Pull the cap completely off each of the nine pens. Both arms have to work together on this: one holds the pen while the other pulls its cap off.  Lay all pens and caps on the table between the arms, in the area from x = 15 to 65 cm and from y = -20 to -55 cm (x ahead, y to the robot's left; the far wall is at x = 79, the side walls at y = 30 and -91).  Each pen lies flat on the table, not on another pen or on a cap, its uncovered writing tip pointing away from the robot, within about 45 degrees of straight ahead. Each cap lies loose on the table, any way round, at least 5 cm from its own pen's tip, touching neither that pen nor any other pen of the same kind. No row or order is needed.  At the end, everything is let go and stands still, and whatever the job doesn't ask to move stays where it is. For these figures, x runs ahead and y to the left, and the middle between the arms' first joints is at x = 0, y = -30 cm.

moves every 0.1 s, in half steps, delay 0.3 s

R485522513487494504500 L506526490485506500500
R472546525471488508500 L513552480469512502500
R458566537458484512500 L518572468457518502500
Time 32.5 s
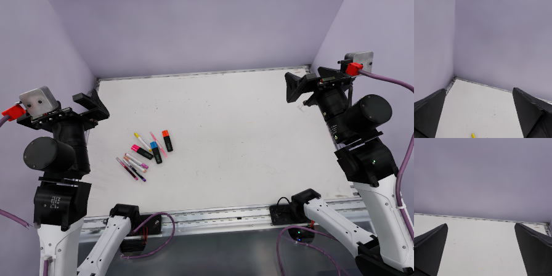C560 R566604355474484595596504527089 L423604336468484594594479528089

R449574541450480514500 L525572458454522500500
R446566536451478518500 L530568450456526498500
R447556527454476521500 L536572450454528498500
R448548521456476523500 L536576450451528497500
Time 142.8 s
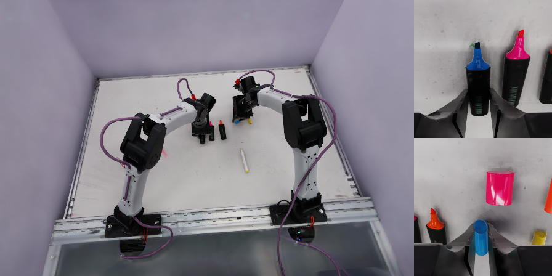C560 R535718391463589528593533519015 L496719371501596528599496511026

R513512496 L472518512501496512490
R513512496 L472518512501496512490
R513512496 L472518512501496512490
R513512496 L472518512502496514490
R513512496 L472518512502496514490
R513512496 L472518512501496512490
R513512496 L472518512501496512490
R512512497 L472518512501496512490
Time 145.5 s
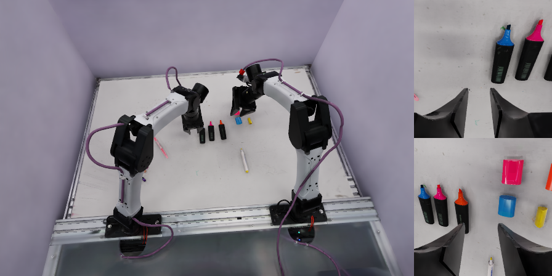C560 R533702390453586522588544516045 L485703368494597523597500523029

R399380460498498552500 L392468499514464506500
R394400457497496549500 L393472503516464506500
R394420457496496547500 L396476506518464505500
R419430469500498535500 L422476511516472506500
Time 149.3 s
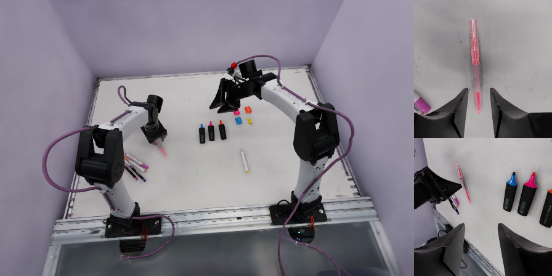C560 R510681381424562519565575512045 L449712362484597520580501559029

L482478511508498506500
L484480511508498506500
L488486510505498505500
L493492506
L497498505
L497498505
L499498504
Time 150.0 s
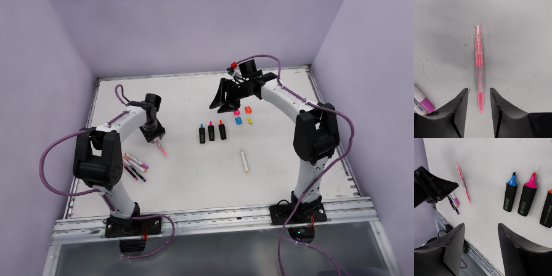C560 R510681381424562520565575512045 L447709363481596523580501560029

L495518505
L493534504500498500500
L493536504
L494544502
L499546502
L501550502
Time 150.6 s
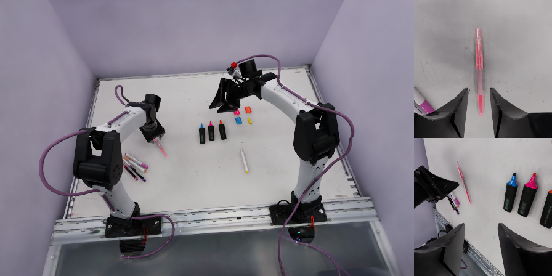C560 R510681381424562520565575512045 L446710363481595524580501561029

L499552498
L499548498
L499542498
L499542498
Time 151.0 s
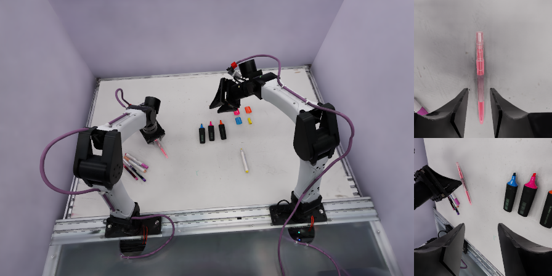C560 R510681381424562520565575512045 L446714364481595525579500561029

L499542498
L499544496
L499540496
L498534494
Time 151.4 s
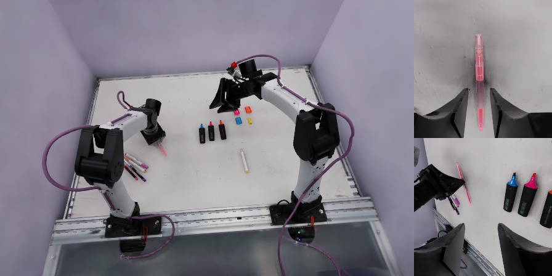C560 R510681381424562520565575512045 L446717364481595525579499561029

L498528494
L498526494
L498526492494498502500
L498526492494498502500
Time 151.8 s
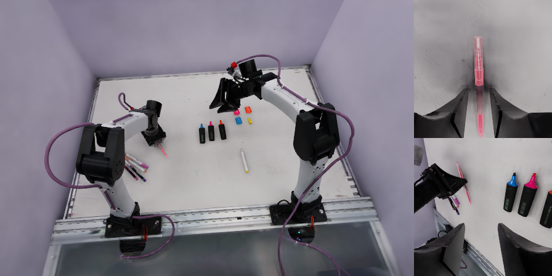C560 R510681381424562520565575512045 L446719364481595525579499561029

L498526492494498502500
L498526492494498502500
L498526492494498502500
L498526492494498502472
L498526492494500502472
L497526490492500502483
L498524486490500501492
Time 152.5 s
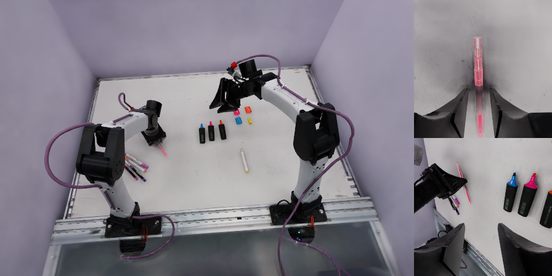C560 R510681381424562520565575512045 L446719365481595526579499561023

L498524486490500501492
L498524486492500500492
L498494486492500500492
L498464486492500500492
L498464486490500501492
L499434490492500500492
L501406502
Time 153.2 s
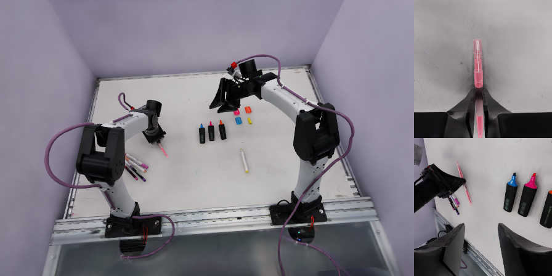C560 R510681381424562520565575512045 L446719365481595527579498561009

L519388509503500497492
L535382507507502494492
L560396500509508481492
L583410493512514468492
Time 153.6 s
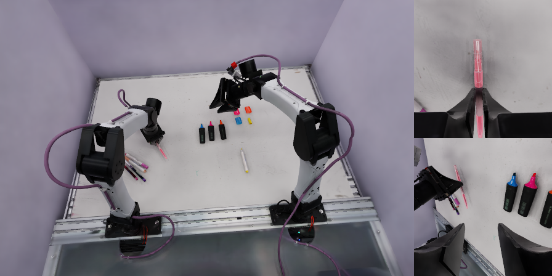C560 R510681381424562520565575512045 L446715363480596520579503561009

L576432491510514468492
L588438496513516463492
L599440497513518459492
L587446499513516463492
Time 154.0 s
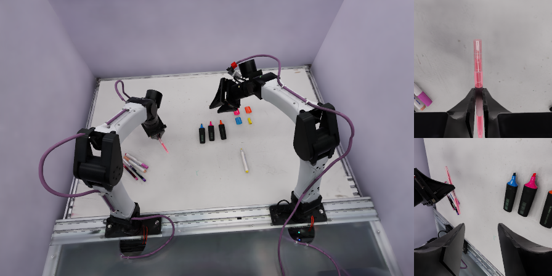C560 R510681381424562520565575512045 L451705364486596524581497558009

L596446500515518458492
L601446499518518453492
L589454498516516460492
L599452497517518458492
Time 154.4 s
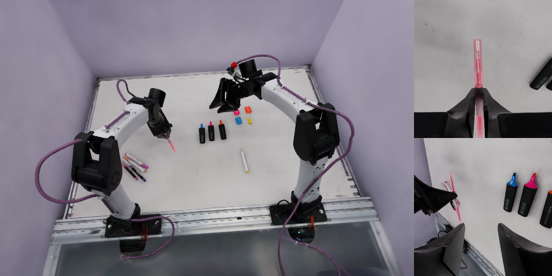C560 R510681381424562520565575512045 L461701363501596527584485552009

L606448499520520453492
L591450499518516460492
L599446497521520455492
L608442499522520452492
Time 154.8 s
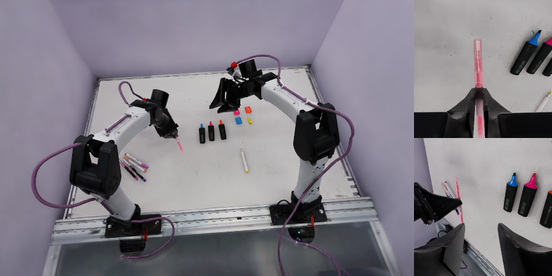C560 R510681381424562520565575512045 L470699362516594531584471546009

L593446499520518459492
R487514497 L601444497522520454492
R474526495 L603440498524520452492
R472528495 L591444497521518457492
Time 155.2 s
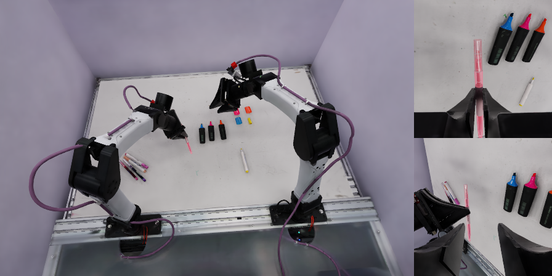C560 R510681381424562520565575512045 L481698361532589534581456538009

R468536490 L591442499519516464492
R474542491 L587440505519514470492
R478544489 L582448502515512473492
R485544490495502497500 L568456498512510478492
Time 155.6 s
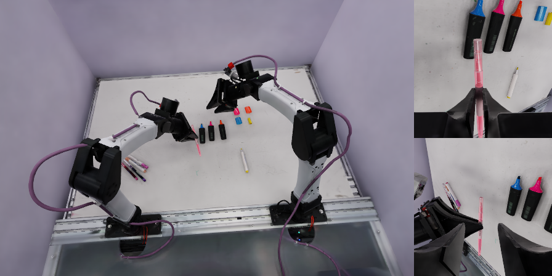C560 R506682381423561520564576514045 L491698360546581536577443531009

R487542489495502497500 L543466505510506483492
R489538491495502497500 L521476509507504490492
R491538490495502497500 L511482509506502492492
R490538488495502495500 L505486511505502496492
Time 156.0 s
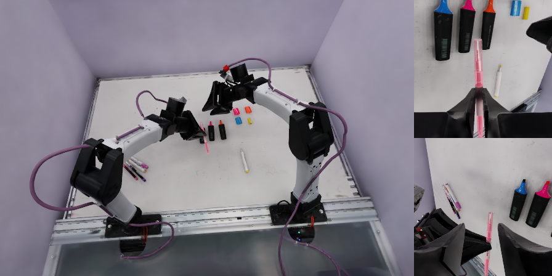C560 R502685380423560520563576514045 L499694360553575539573436524009

R492538486495502495500 L501488512505500496492
R492538486495502495500 L498490515506500498492
R492538486495502495500 L496490516506500498492
R497534488495502495500 L498488515508502498492
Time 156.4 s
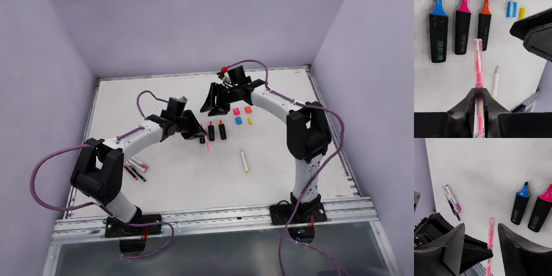C560 R500687380422560520563576514045 L500694361553574540573435524009

R501532489495502495500 L503486512508504498492
R506528490495502495500 L508484506507506496492
R506526490495502495500 L510484506507506496492
R505526488495502495500 L510484506505506496492
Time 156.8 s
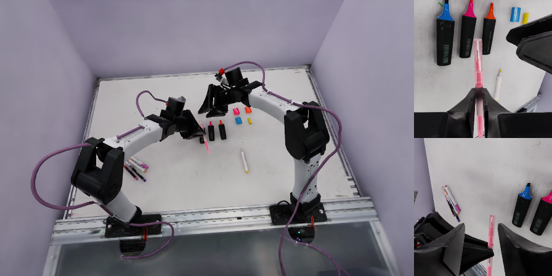C560 R498688380423560520563576514045 L498695362551575542573436525009

R505526488495502495500 L510484506505506496492
R505526488495502495500 L509484504505506495492
R505526488495502495500 L509482504507506494492
R505526488496502495500 L509480504507506494492
R506522490 L509480504507506494492
R503512495 L510478506507506494492
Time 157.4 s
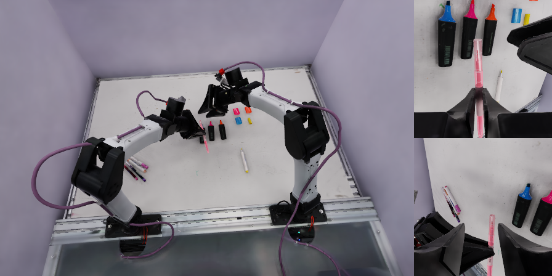C560 R498688380423560520563576514045 L498695362551575542573437525009

R501504498 L510478506507506494492
L510478506507506494492
R501504498 L510478506507506494492
R501502498 L510478506507506494492
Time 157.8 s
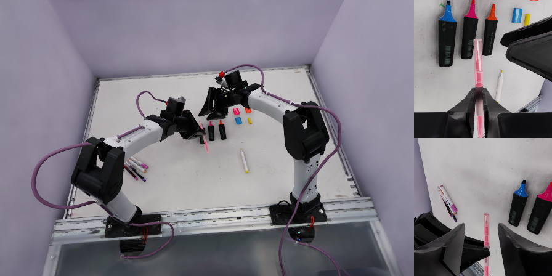C560 R498691379424562520565575512045 L498696362551575542573437525009

R501502498 L510478506507506494492
R501502498 L509480504505504495492
R501502498 L509482504505504495492
R501502498 L507482502
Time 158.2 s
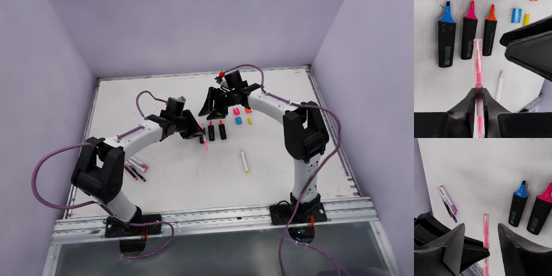C560 R498691379424562520565575512045 L498695362551575542573436524009

R501502498 L507482502
R501502498 L507484502
R501502498 L507484502
L507486502
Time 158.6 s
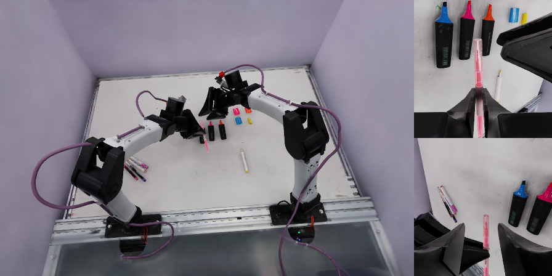C560 R498691379424562520565575512045 L498695363552574542573436523009

L507486502
L507486502
L506486500
R495508491 L504490501502502499492
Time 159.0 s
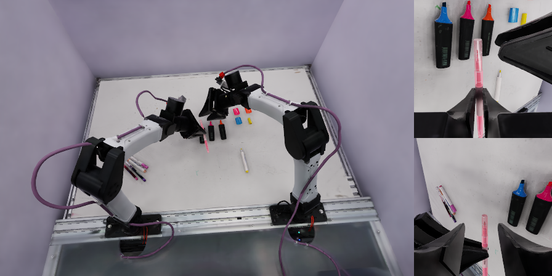C560 R499692379424562520565575512045 L498695363552574542573435523009

R489518482 L500496500500500500492
R478524481
R470520488
R475504501504502505460 L500496500
R486502508503502503460 L500496500
R497504511501504502468
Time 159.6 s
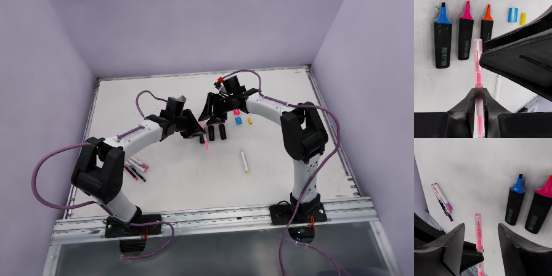C560 R497696375425564518566574511045 L498695363553574542573435523009

R495498505501500504492 L504496499
R495498505501500504493 L504496499
R495498505501500504493 L502496499
R497490526507504504493 L505504480494504500492
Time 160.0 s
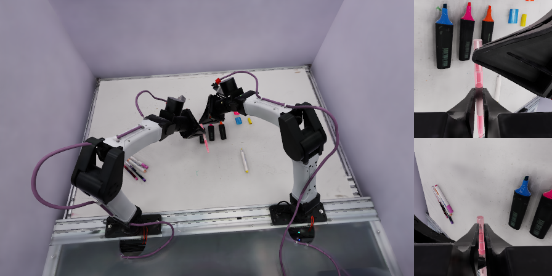C560 R495697375425563520566574512008 L498695363552574542573435523009

R498482544516508506493 L510512462485510500492
R502472566525514508493 L514518440477514498492
R504460588532518510493 L518526416468520498492
R505448607541522511493 L522532392460524497492
R506434625549526511493 L524538371451530497492
R509420645558532513493 L526540349443534495492
R509420622547526514493 L520538370449528498492
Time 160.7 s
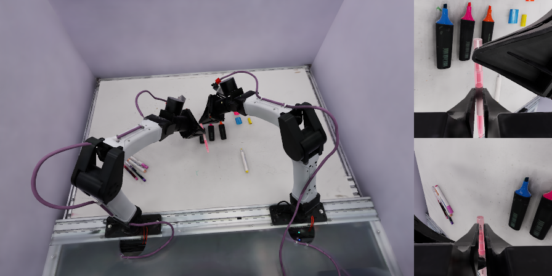C560 R495697375425563520565575512008 L498695363552574542573435523009

R508420604541522513493 L508528394458520499492
R500440598530516510493 L506516419473512499492
R490448607521510509493 L507514421480510502492
R515466604516508498493 L529508440490506515492
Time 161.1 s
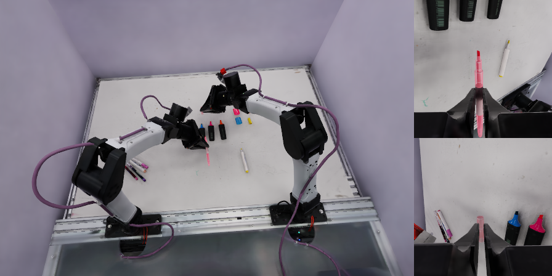C560 R497693390427555540565573518008 L501698348558579520574439526009

R548486588512506484493 L548498464500502529492
R586508561505506472493 L562492493507498540492
R598514547505506465493 L566494521511492547492
R601520540504504463493 L555514534511488553492
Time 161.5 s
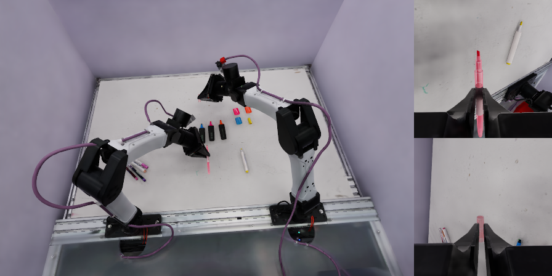C560 R494688402427549548564573523008 L503701339556582511578443526009

R599526535504502462493 L542532530508484560492
R601526534503500460493 L534540526509486562492
R601526536503500460493 L530538525511486563492
R603528533503500460493 L524546525511486563492
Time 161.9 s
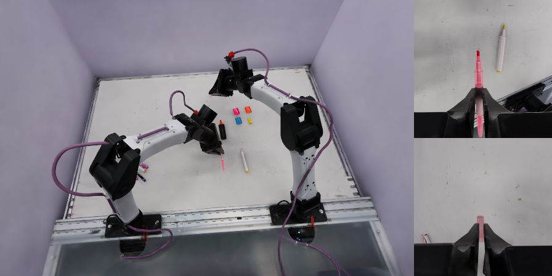C560 R507690409436557551574564521008 L517698342542589517587455519009

R604532531501500460493 L517552522512486565492
R604534529501500460493 L504566515511488561492
R602534530501500460493 L492576508510488557492
R602536530501500460493 L475568501506490544492
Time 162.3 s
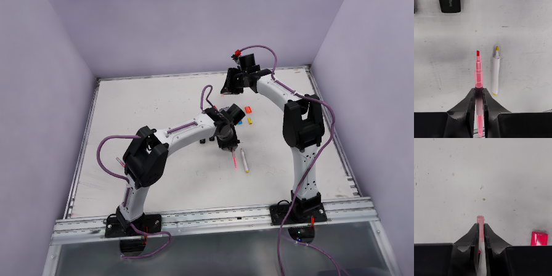C560 R521694413447567552584550521008 L528703348520595524595475518009

R600538530501500460493 L470552498505490532492
R597542529503500460493 L472532497505492519492
R595546529501500458493 L481522499506494513492
R570530522502498468493 L484520496503494512492
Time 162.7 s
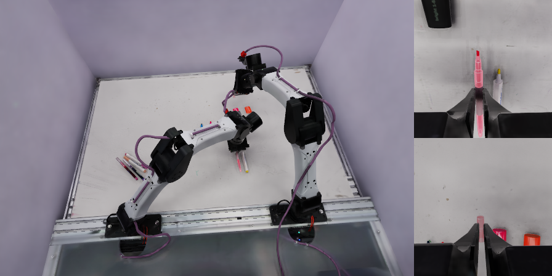C560 R534700417459575552591536520008 L532715350499596527598495519009

R560532521502498479493 L484524494503494512492
R552532516503498489493 L481526493501496512492
R549534518502500493493 L483528492501496512492
R541534513 L481528491501496512492
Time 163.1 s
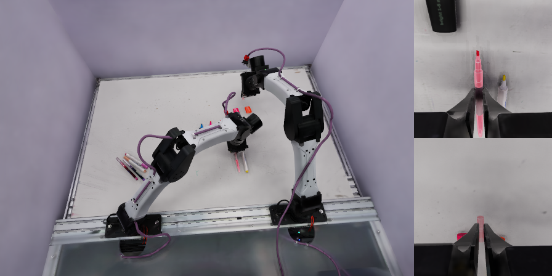C560 R545708419471581552596521521008 L531716351497596529598497520009

R530536510 L481528491501496512492
R519534509 L481528491499496513492
R517532508 L483524490501496512492
R515532508 L483524492501496512492
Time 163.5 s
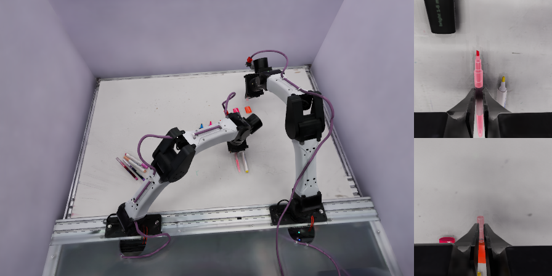C560 R550712421474581552596518520008 L531717351497596529598497521009

R515530508 L483524492501496512492
R515526508 L483524490499496513492
R515526508 L481526491499496513492
R516526506 L483526490499496513492
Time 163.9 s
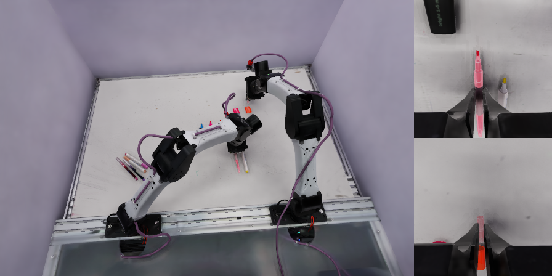C560 R551715421474581552596518520008 L531718351497596529598497521009

R514522506 L483524490501496512492
R514516506 L483522490501496512492
R514514504 L483522490501496512492
R514514504 L481522491499496513492
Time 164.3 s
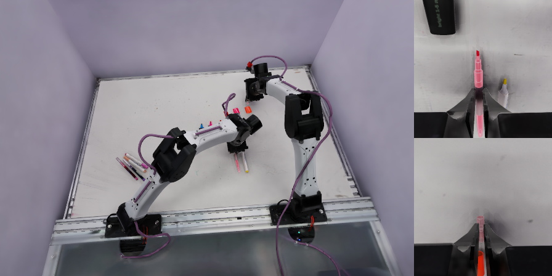C560 R551718421474581552596518520008 L531718351497596529598497521009

R513514503 L480522489499496513492
R515514502 L480522489499496513492
R515514502 L482522488499496513492
R515514502 L480522489499496513492
R515514502 L480522489499496513492
R513514503 L480522489499496513492
R513514501 L480522489499496513492
R513514501 L480520489499496513492
R510514499 L482520488499496513492
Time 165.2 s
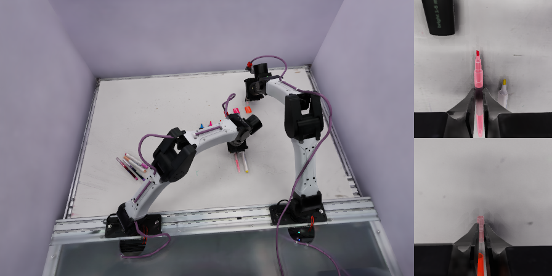C560 R551718422474581553596517521008 L531718351497596529598497521009

R510514499 L485516490499498511492
R510514497 L487516489498498509492
R510514497 L487516489498498509492
R510514497 L487516489498498509492
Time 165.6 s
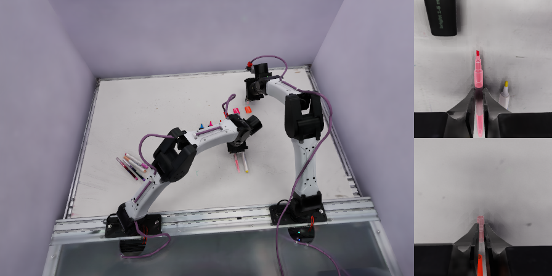C560 R551718422474580553596517521008 L531719351496595530598498521009

R510514497 L487516489498498509492
R510514497 L485516490498498509492
R507514496 L485516490498498509492
R507514496 L485516490498498509492
R507514496 L485516490498498509492
R507514496 L485516490498498509492
R507514496 L485516490498498509492
R507514496 L487516489498500509492
R505504496 L489506491498500509492
R504496499 L492494494498500509492
R504492499497500497523 L495492495498500509519
R504488499497500497523 L495486495498500507519
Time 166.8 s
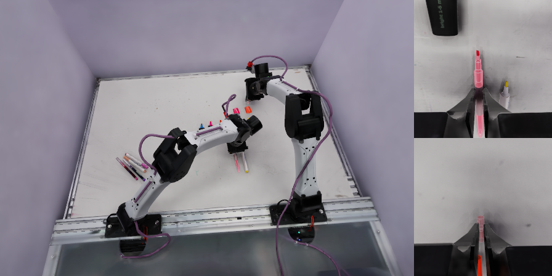C560 R551718422473580554596518522008 L531719351495595530597498522009

R503468497497500497520 L497468497499500504517
R505448496 L501448498
R503420497 L504420501
R501392504 L507400502
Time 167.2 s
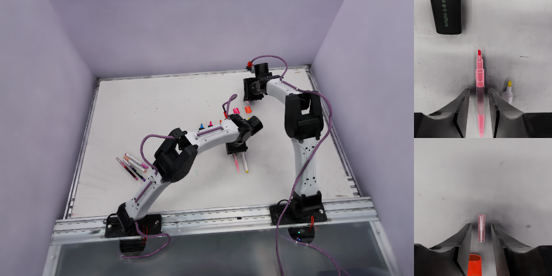C560 R552718423473580553596517522028 L530719351492595529597501522026

R486378494501500510516 L478408496500494500493
R473374477495498518516 L448424485499490502493
R457382452491496526512 L417446478495486505494
R442374441489496534500 L405438481498482501500
